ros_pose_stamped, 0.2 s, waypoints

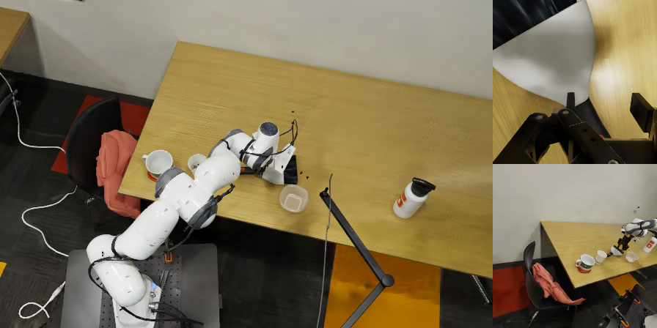R 487 -525 97, -1 2 -100, -85 52 2, 60. Camera -403 -391 1928, 45 -3 -89, -7 -100 0
pose: {position: {x: 0.4866, y: -0.5245, z: 0.0967}, orientation: {x: 0.489, y: -0.872, z: -0.013, w: 0.001}}
gripper: {position: 0.0596}

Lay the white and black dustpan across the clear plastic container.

pose: {position: {x: 0.5046, y: -0.5041, z: 0.0909}, orientation: {x: 0.588, y: -0.809, z: 0.001, w: 0.001}}
gripper: {position: 0.0600}
